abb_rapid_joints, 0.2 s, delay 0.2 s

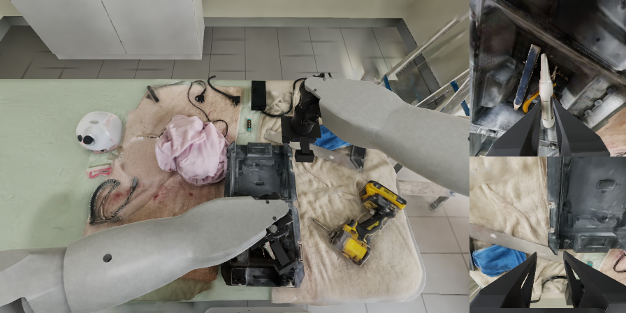R joints -68 -24 91 63 31 44 66, 683 -73 75, 0 -2 -100, 3 100 -2, 45. L joints 53 37 -90 -104 -33 9 76, 429 38 31, 1 0 -100, -47 88 0, 19. Camera 328 111 678, 46 -1 -89, 0 -100 1
T_ROB_R: MoveAbsJ [-68.3,-24.1,90.7,63.5,31.4,43.6,66.3], vmax, fine, tool0;
T_ROB_R: g_MoveTo 44.9;
T_ROB_L: MoveAbsJ [53.2,37.0,-90.1,-103.8,-33.4,8.5,76.1], vmax, fine, tool0;
T_ROB_L: g_MoveTo 18.8;

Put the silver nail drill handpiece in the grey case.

T_ROB_R: MoveAbsJ [-67.1,-22.1,91.5,60.0,34.0,44.2,63.1], vmax, fine, tool0;
T_ROB_R: g_MoveTo 45.6;
T_ROB_L: MoveAbsJ [53.1,37.0,-90.0,-103.8,-33.4,8.5,76.2], vmax, fine, tool0;
T_ROB_L: g_MoveTo 33.8;
